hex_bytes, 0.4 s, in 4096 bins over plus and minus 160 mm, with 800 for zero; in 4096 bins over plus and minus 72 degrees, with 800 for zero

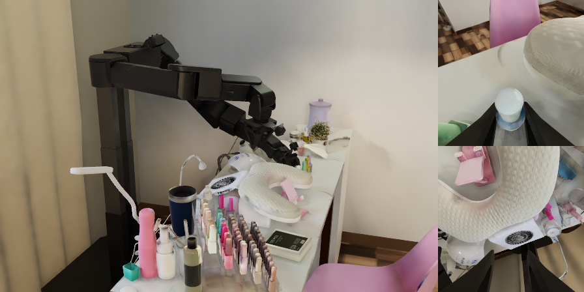R 133 583 1610, -8 99 10, -75 0 -66, 38. L 325 811 1861, 55 50 -66, -77 1 -64, 30. Camera 848, 0 34 94, 100 0 0

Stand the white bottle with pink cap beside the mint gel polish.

8008008008008008009EE8057E480080280D80D8AF
